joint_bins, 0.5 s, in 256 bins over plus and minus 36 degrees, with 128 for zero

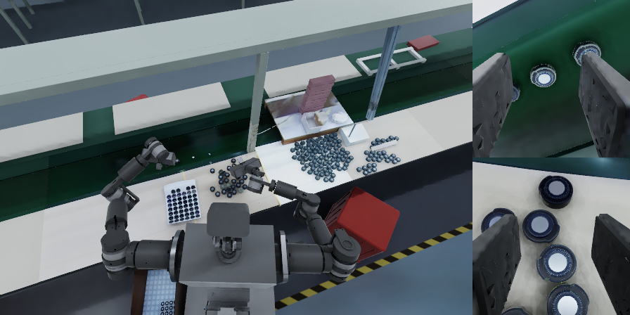R joints 155 -96 8 65 34 -60 -131, 555 -28 59, 57 31 -76, 49 -87 1, 37. L joints -142 -67 144 -86 -42 100 140, 522 396 100, 19 10 -98, 7 99 11, 34. Camera -134 -15 1278, 52 0 -86, 2 -100 1

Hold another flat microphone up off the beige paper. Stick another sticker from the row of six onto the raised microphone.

128 128 128 128 128 128 128 108 115 100 137 113 126 175 102 95
